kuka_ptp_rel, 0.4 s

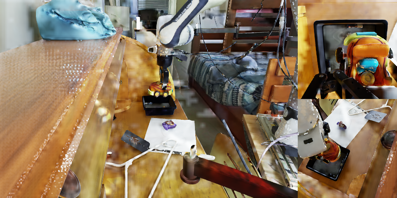R joints -12 21 -11 -118 7 140 -45, 555 -222 144, 2 0 -100, -33 94 -1, 66. Camera 375 808 512, 22 -89 -39, -97 -24 0

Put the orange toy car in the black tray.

PTP_REL {A1 -0.97, A2 5.21, A3 0.69, A4 1.04, A5 2.00, A6 4.04, A7 -1.90}
GRIP(25.9)
